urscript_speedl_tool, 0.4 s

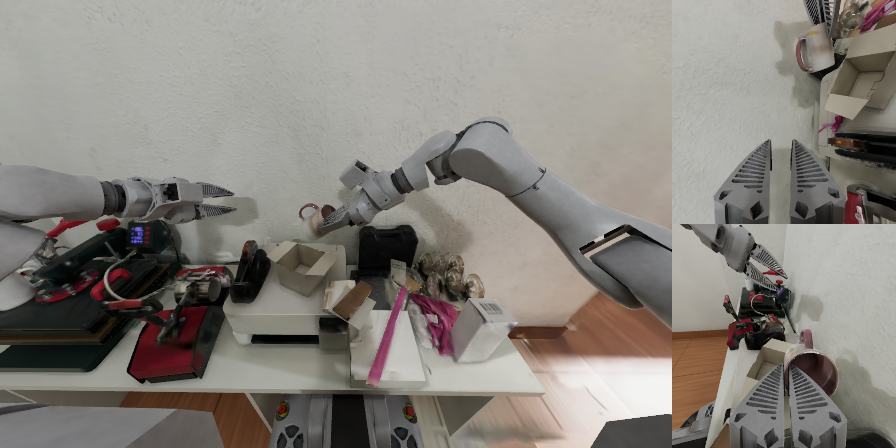R -39 322 481, -72 64 26, 24 -12 96, 6. L -308 262 523, 33 45 83, 13 85 -51, 36. Base. Camera 703, 0 54 84, 100 1 0

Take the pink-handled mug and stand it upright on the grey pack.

speedl(in_tool([-0.068, 0.003, -0.056, 0.08, -0.44, -0.14]), a=5) # right
rq_move(255) # right
speedl(in_tool([-0.045, 0.062, -0.127, 0.12, -0.31, 0.00]), a=5) # left
rq_move(177) # left
set_base([0.000, 0.000, 0.000])
